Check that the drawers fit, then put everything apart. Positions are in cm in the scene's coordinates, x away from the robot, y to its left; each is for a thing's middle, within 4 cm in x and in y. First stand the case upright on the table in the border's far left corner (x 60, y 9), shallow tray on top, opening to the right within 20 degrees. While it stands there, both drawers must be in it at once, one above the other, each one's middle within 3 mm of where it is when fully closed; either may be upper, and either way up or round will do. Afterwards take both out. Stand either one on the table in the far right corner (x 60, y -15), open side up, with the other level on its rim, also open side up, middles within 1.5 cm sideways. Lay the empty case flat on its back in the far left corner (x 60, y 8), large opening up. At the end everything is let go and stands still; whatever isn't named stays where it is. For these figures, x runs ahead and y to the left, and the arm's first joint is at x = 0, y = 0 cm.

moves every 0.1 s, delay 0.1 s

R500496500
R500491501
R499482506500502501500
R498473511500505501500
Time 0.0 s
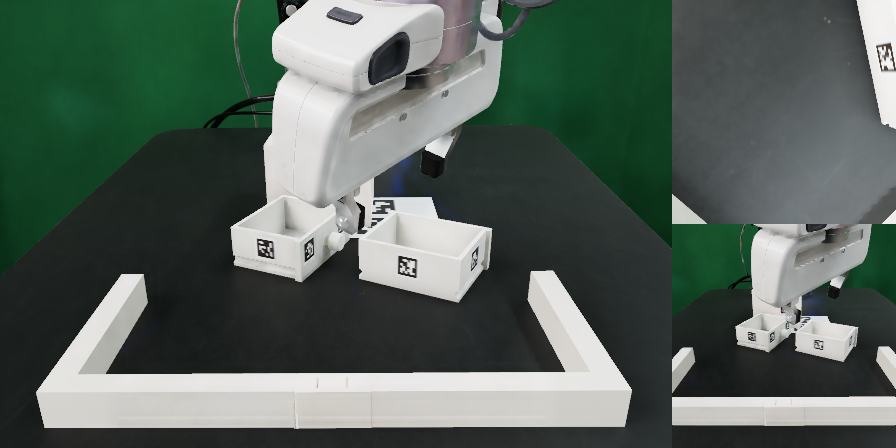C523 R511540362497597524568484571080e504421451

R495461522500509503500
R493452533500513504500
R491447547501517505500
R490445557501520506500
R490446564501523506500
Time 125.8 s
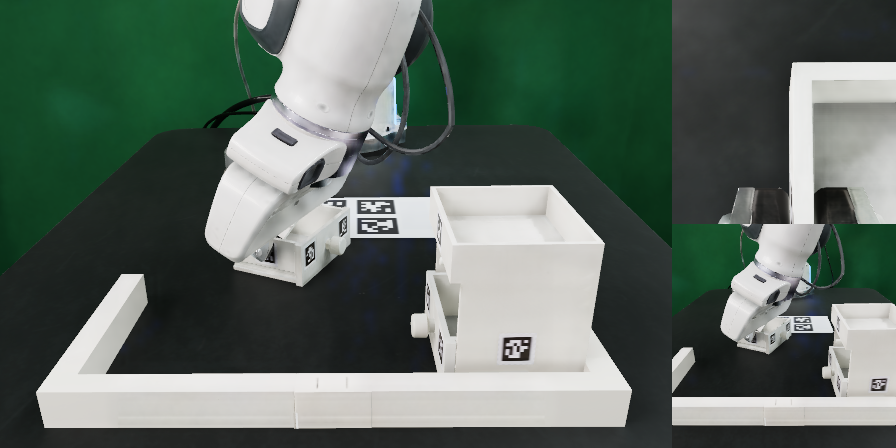C523 R482566393462591518544500590005e506423449

hold
hold
hold
hold
hold
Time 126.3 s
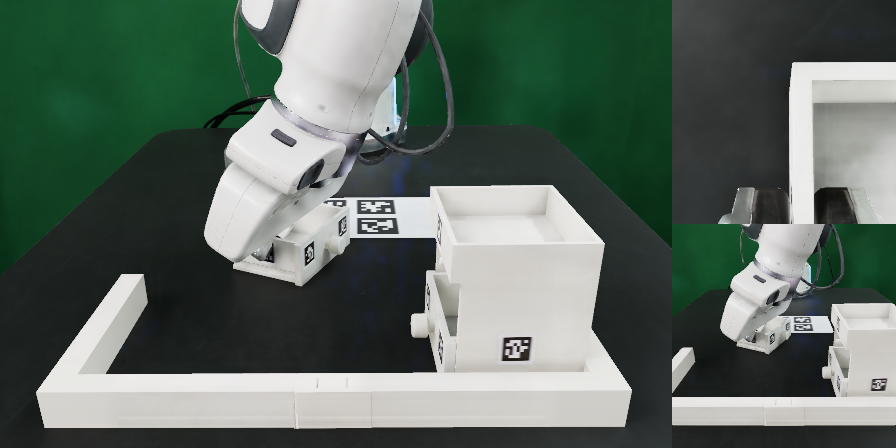C523 R482566394462590519544500590005e506423449

hold
R501496500
R501493500
R501489500500502499496
R501485501499504499496
R501481503499509499496
R502479505499513499496
R503482507499519499496
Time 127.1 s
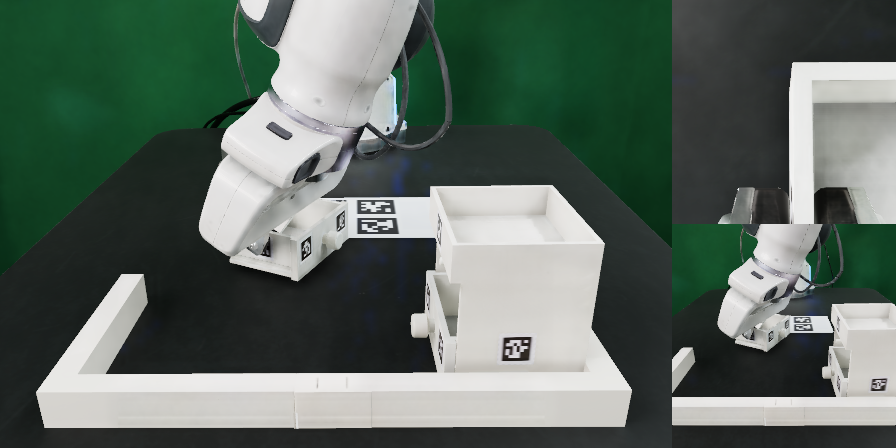C523 R481563393462590521547500588005e505422450

R504486509499523499496
R505491509499527499496
R504494509499528499496
R504496508498529499496
R504496508498529499496
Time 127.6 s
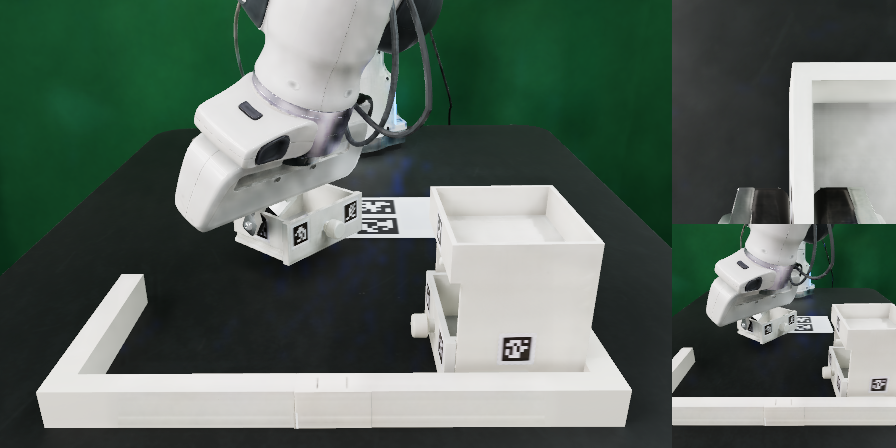C523 R481560397470590532573500568005e504420452

R504496508498529499496
R504496507499529499496
R504496507499529499496
R504496507499529500496
R504496507499529500496
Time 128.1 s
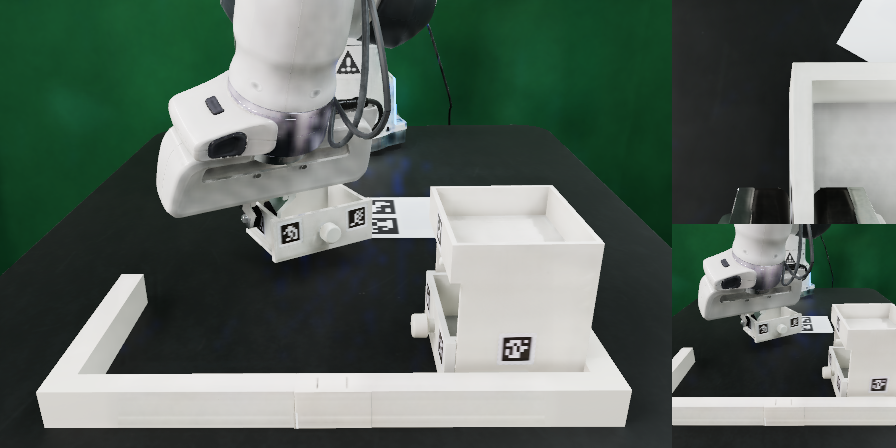C523 R481560400482590539591500541005e503420452

R505496507499529500496
R505496506499529499496
R505496506499529499496
R504495506499529500496
R504495506499530500496
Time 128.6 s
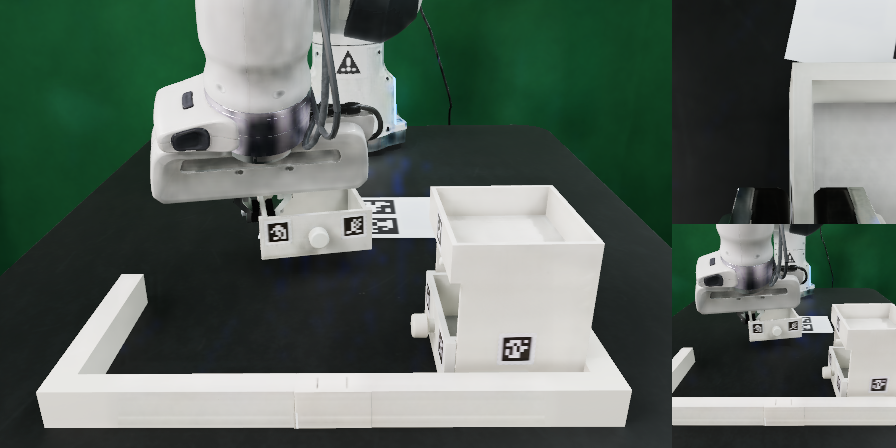C523 R481560402494590543599500512005e501420452

R504495506499530500496
R504494506498530500496
R504494507499530500496
R504493508499529500496
R504493510499529500496
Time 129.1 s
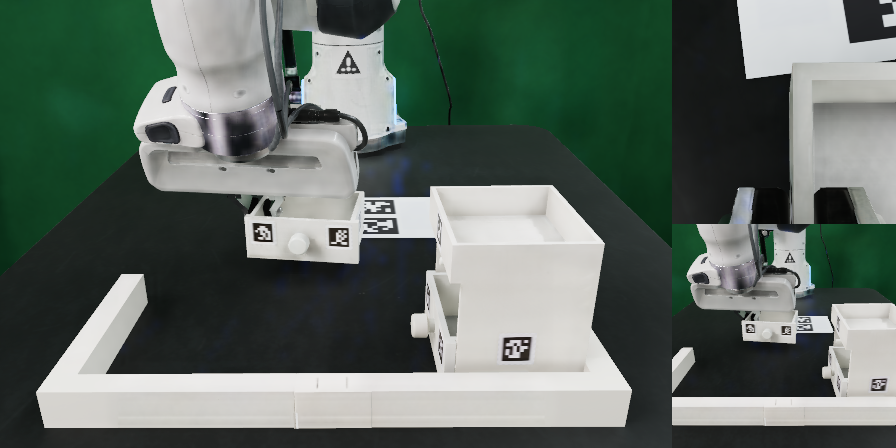C523 R481560403510590542597501476005e499420453

R504493511499530500496
R504493512499530500496
R504493513498530500496
R503493513498529500496
R503494512498529501496
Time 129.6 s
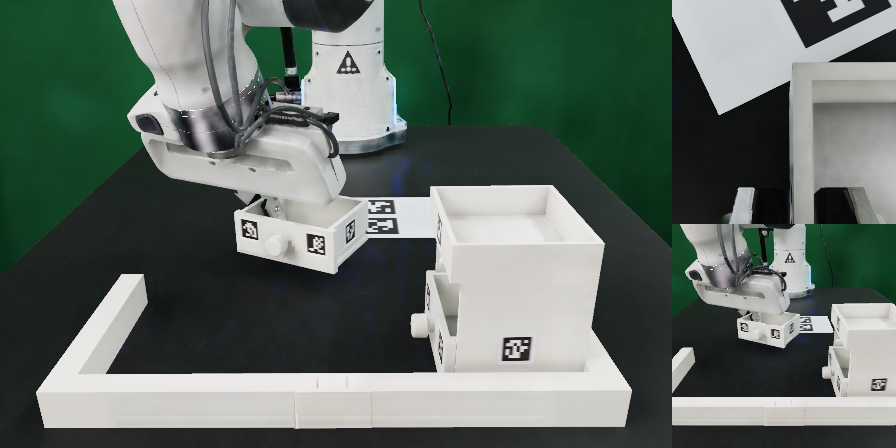C523 R482560406524590537584500446005e497419454

R502498511498526501496
R502501510498524501496
R501505509498519501496
R501507508498515502496
R501506506498511502496
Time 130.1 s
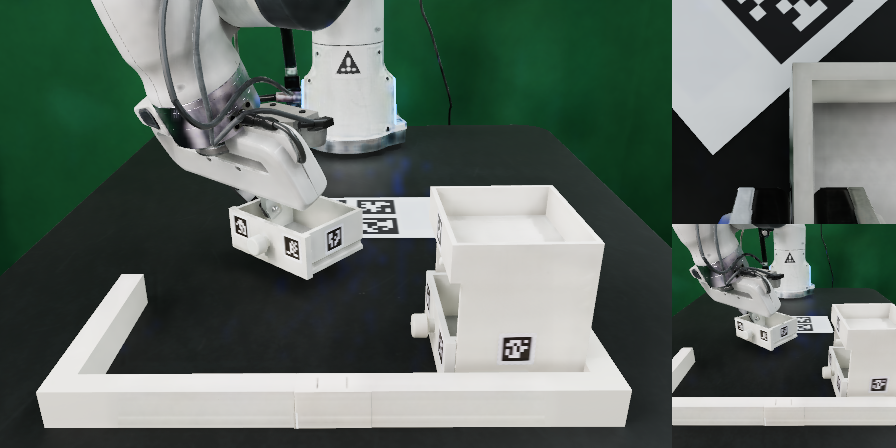C523 R482561408531590531571500430005e495419455

R502508504498508502496
R502509503498507501496
R502511503499506501496
R501512503499505501496
R501512502499505502496
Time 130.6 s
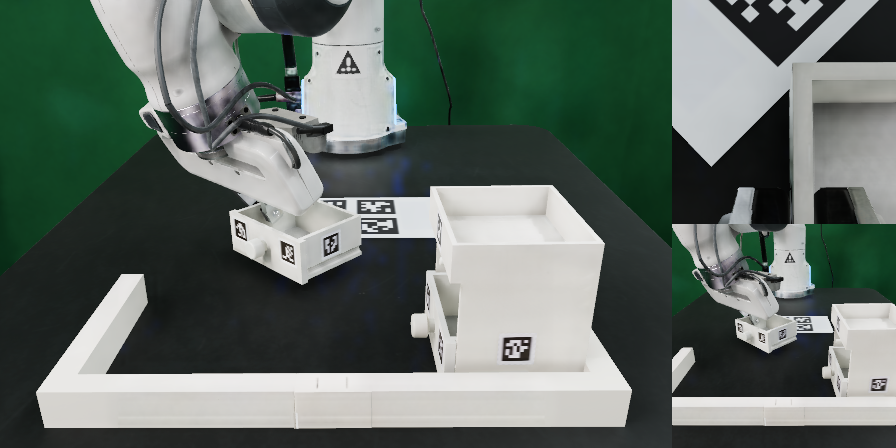C523 R482563408532590530569500428005e495419454

R500511501499505502496
R500509501499505501496
R500507500499505501496
R500506500498504501496
R500505499498504501496
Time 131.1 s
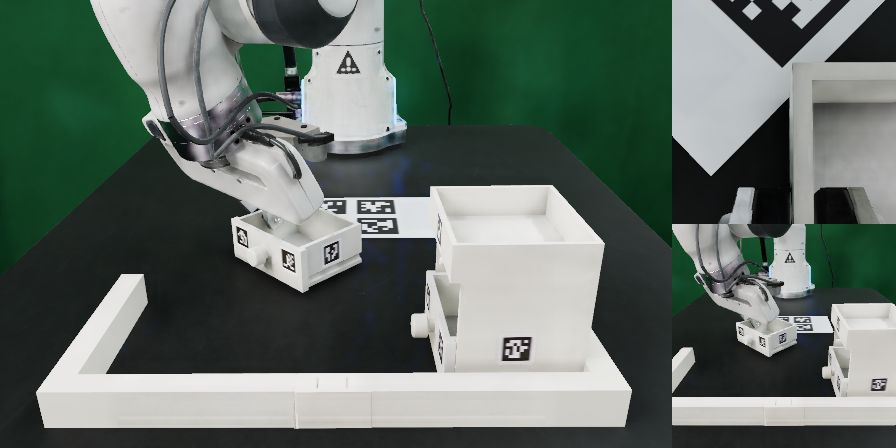C523 R482565409531590530569501427005e495420453

R500505499498504501496
R500505500498504501496
R500504501499503501496
R500503502
R500501502
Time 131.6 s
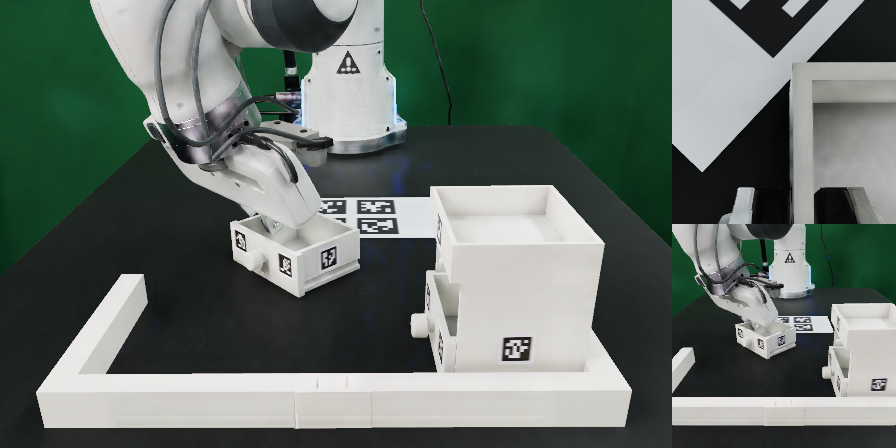C523 R482566408532591528566500425005e495420452

hold
hold
hold
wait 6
R501500502500500500526
R501500502500500500526
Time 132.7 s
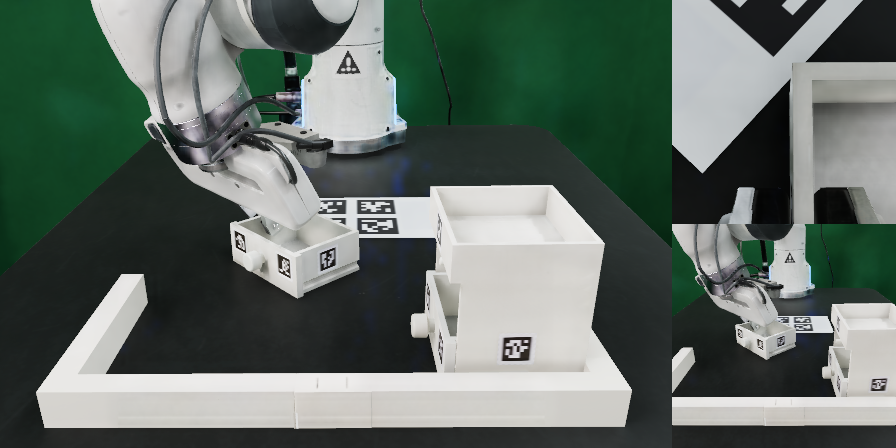C523 R482566408532591528566500425012e495421452

R501499500500500500517
R500498497
R500497495
R500497495
R500497495
R500497495
R500498496
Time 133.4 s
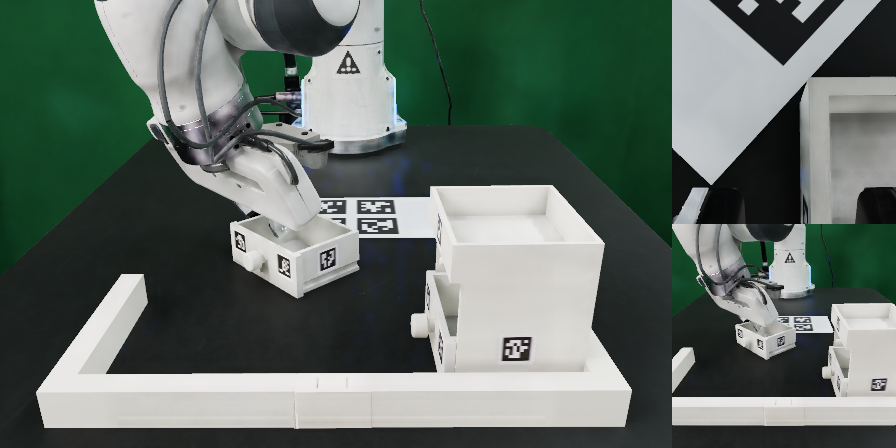C523 R482566409531591528566500425029e495420452

R500498498
hold
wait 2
R500497500
R500494500
R499486498
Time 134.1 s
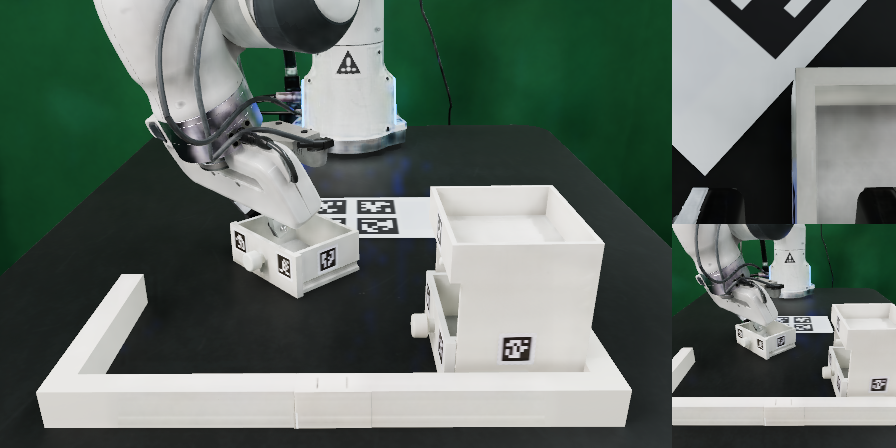C523 R482565408531591527566500425029e495419454

R497480496501500499500
R495471490503500497511
R492465484505500495511
R488464475509499493505
R484467468511499492500
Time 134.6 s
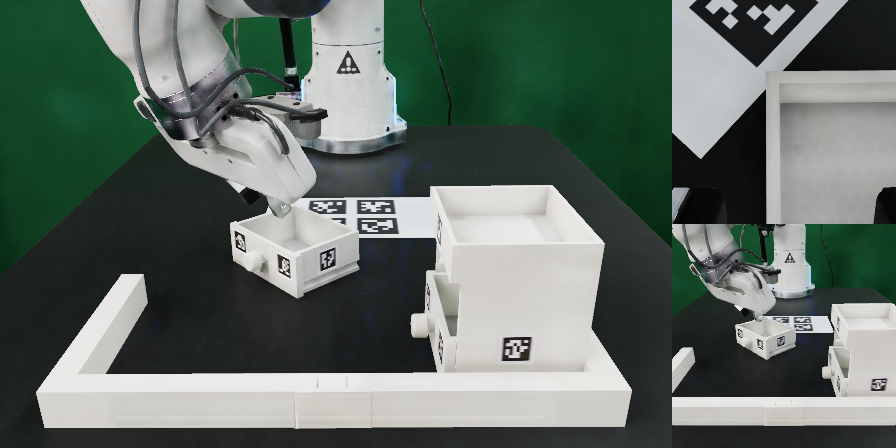C523 R482555404538588529565496424039e495418455

R481480465513498491500
R479493467513498492500
R477507471513498493500
R480517480511498496500
R482521483511498497500
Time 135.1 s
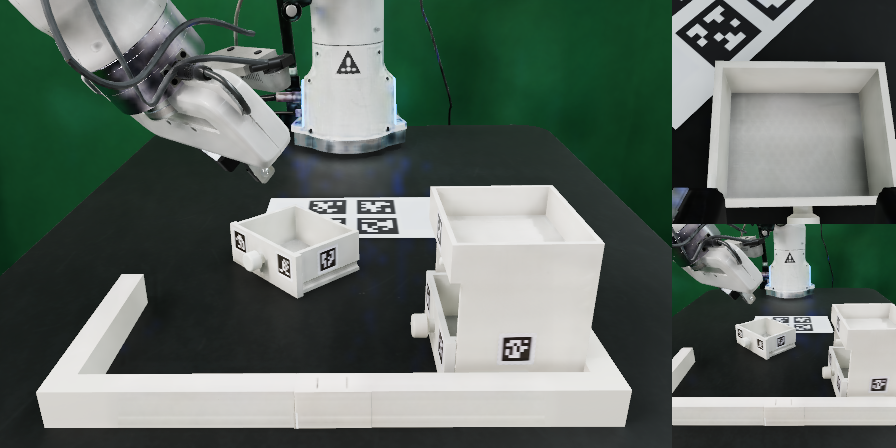C523 R479546392550578538565495424039e492422451

R486520486510498498500
R487517487508498498500
R488514487507499498500
R488513489507499499500
R488513491507500499500
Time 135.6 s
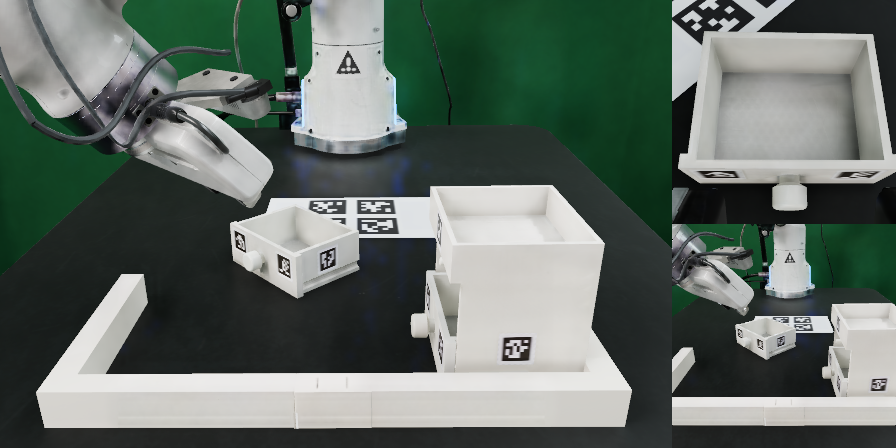C523 R477548387553573543566496425039e489429445

R489514491506500499500
R489515492506500499500
R490514495505500500500
R491513497505500500500
R492511499504500501500
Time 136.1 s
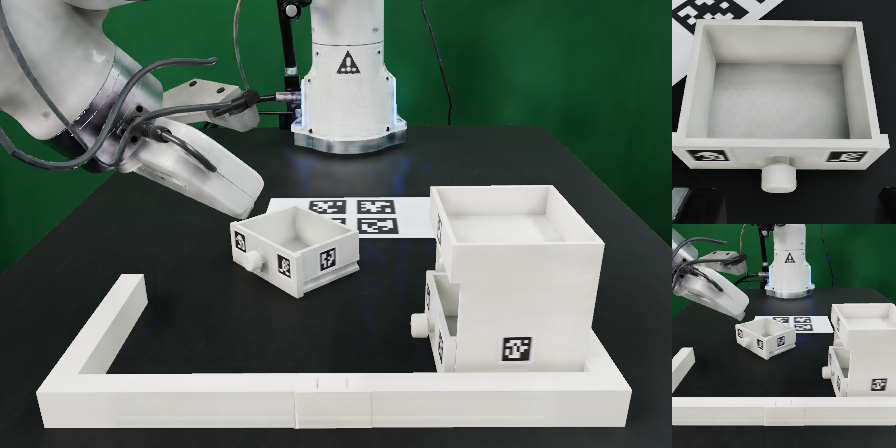C523 R476550385554571545566497425039e488433442

R493510500504500501500
R493509500503500501500
R493509501503500501500
R492509501503500501500
R493507502
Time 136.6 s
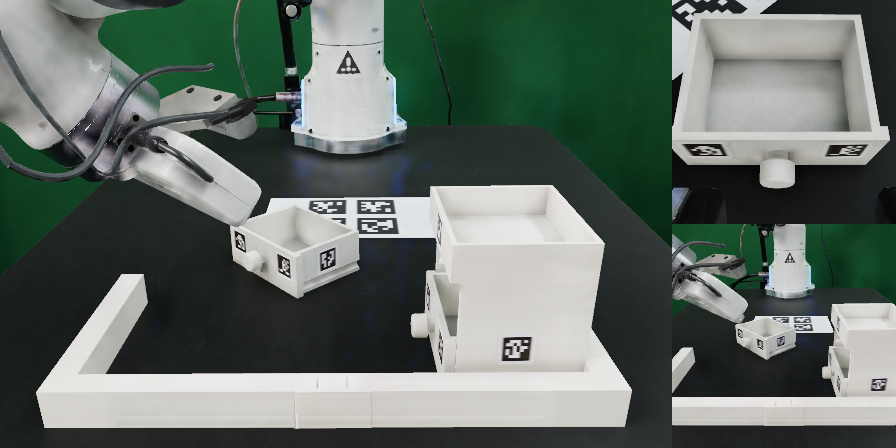C523 R475551385555570546566498425039e486435441

R496504501
hold
R501498500
R502497500
R501498500
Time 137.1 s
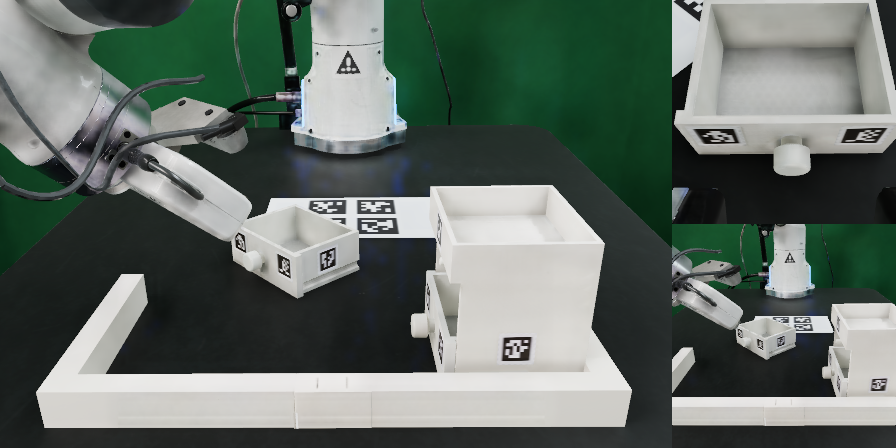C523 R474553384554569547566500425039e485437440

R501498501
R501498501
R501498501
R501498501
R501498501
R501498501
R501500502
R502502503
R504506505
R506511507
R508518509
R510524511
R511529511
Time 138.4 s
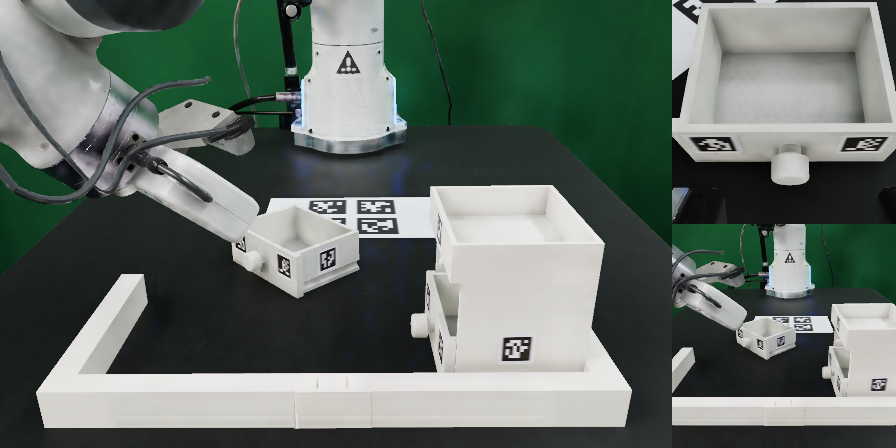C523 R476555386554569548566501425039e486437440

R511530511
R509525508
R507522506
R506519505
R506518504498500499500
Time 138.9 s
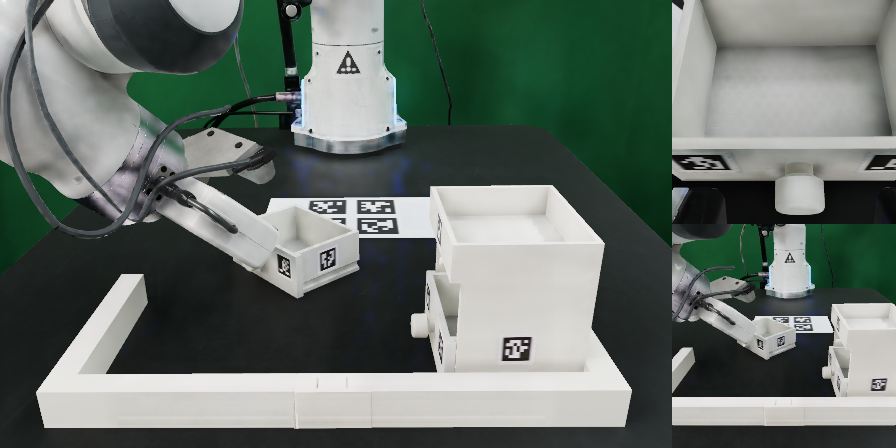C523 R478561389553569550567502426039e486438439

R505516503
R505516503
R505517503497500499500
R504516502497501499500
R504515502497501499500
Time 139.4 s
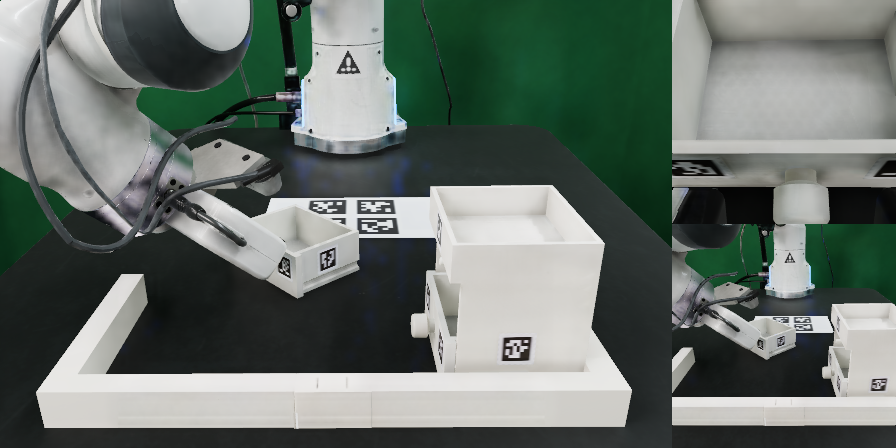C523 R479564390552569550567503426039e486439438

R504514502497501498500
R504513502497501498500
R504513502497501498500
R503512502497501498500
R503511501497501498500
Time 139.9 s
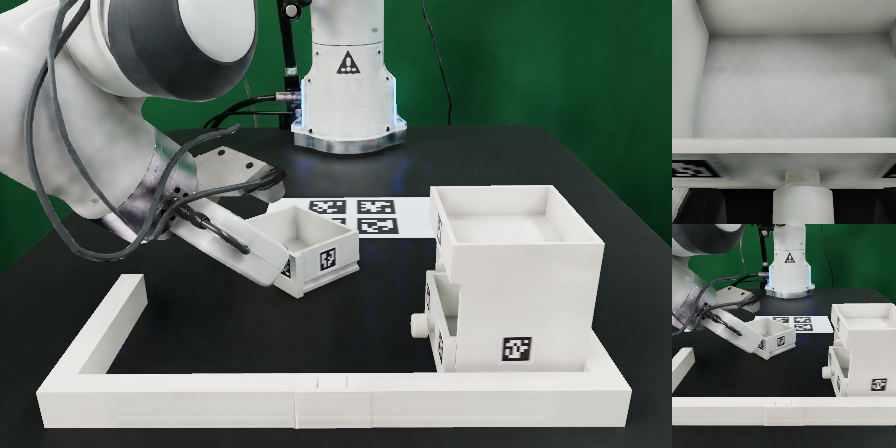C523 R479565390552569550567503426039e486440438

R503510501497501498500
R503510501497501498500
R503509501497501498500
R503508501497501498500
R503506500
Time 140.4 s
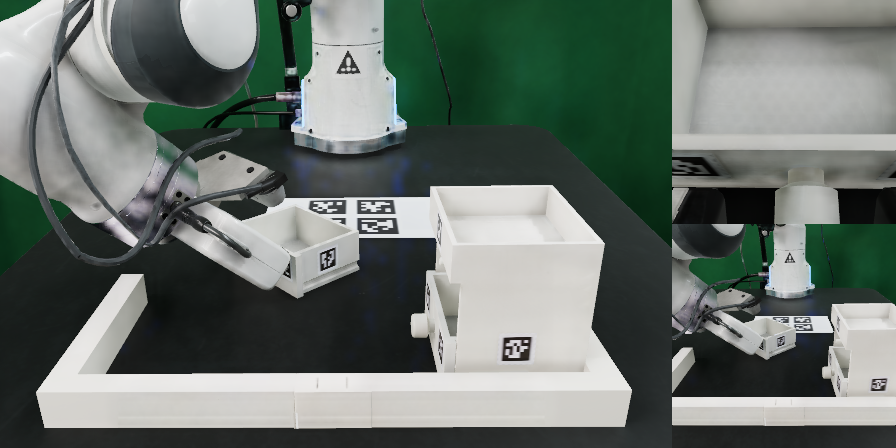C523 R480567390553569549567501426039e486440438

R502503499
hold
hold
hold
hold
